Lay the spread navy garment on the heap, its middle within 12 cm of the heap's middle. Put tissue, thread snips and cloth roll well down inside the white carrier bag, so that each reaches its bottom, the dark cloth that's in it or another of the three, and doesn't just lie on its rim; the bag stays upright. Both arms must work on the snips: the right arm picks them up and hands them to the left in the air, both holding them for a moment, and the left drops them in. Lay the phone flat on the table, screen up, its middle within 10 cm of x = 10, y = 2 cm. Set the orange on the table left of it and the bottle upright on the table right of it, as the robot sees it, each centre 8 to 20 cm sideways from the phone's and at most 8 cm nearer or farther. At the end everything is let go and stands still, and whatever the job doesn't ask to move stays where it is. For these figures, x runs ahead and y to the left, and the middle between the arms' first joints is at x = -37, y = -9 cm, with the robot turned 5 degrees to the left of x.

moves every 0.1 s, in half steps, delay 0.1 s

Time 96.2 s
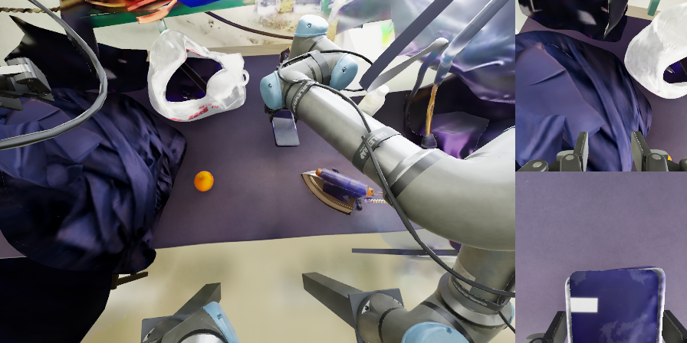C572 R527672353492597476599510505084 L411579306485591540594500535042

R360530371520498485490
R327534314530498486490
R337532292535500490490
R372526303529500496490
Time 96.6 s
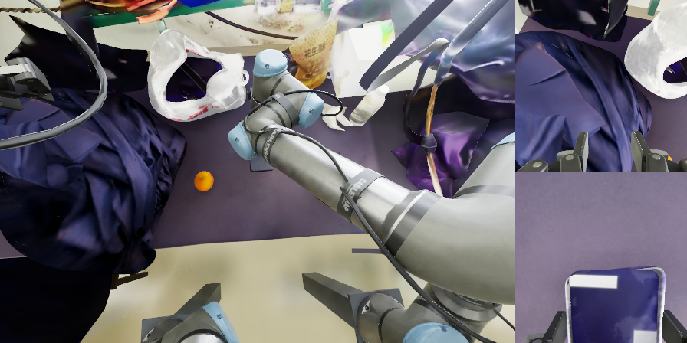C572 R500678324500600491600501508084 L411579306485591540594500535042

R423516364521502499490
R467506436510500500490
R493500484
hold
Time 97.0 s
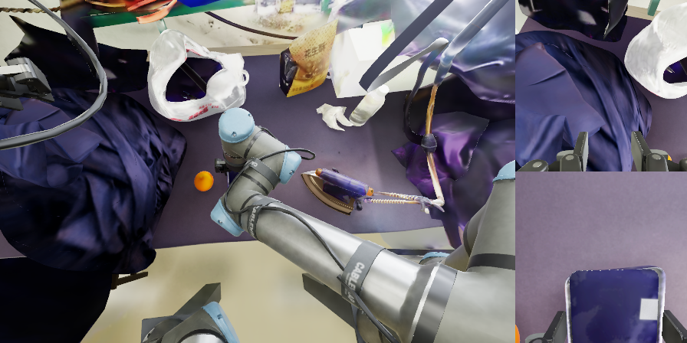C572 R491680307500600500600500507084 L411579306485591540594500535042

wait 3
R500512500
R500522500
R500528500
R501526498
R500520500
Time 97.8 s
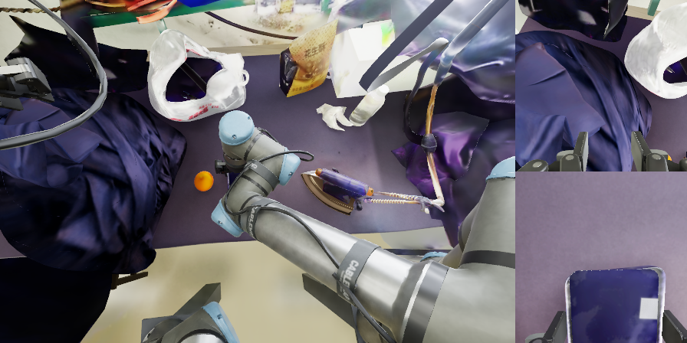C572 R490683307500600500600500507084 L411579306485591540594500535042

R500516500
R500514500
R500510500500500500514
R500508500498500499505
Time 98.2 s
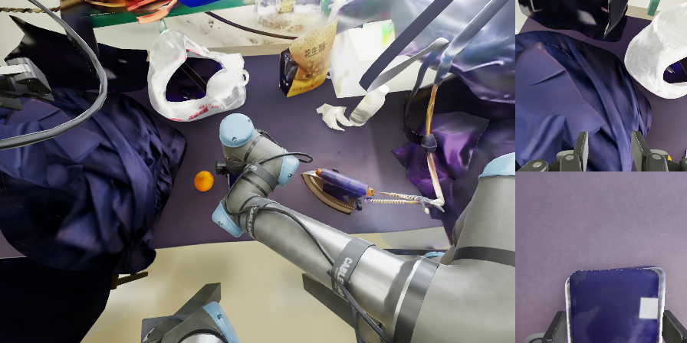C572 R490685307500600500600500507084 L411579306485591540594500535042

R500504500498500499505
hold
hold
hold
